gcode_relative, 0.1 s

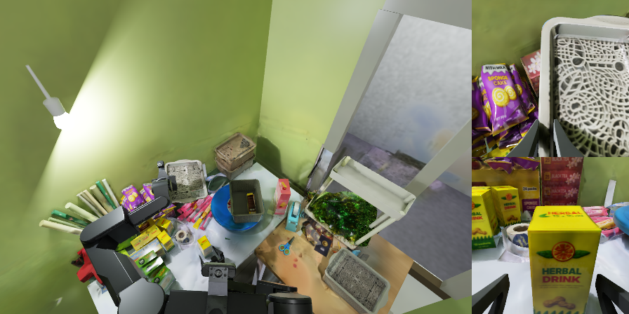R 345 104 61, 80 60 -5, 60 -80 0, 78. L 542 291 402, 68 18 -71, 26 -96 0, 12. Camera -108 -43 1290, 68 1 -73, 3 -100 1

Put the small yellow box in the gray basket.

T1 G91 G1 X0.0 Y0.0 Z0.0 A0.0 B0.0 C0.0 S80.1
T2 G91 G1 X0.0 Y0.0 Z0.0 A0.0 B0.0 C0.0 S0.0
